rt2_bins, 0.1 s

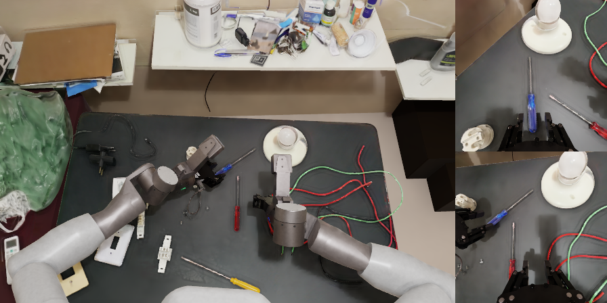R 408 -131 101, 52 12 -85, -4 -99 -17, 26. L 512 -1 53, 40 -57 -72, -82 -58 0, 35. Camera 48 -16 1198, 42 -1 -91, -2 -100 0

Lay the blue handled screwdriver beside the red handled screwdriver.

0 127 129 127 129 129 128 158 130 127 128 128 128 130 132
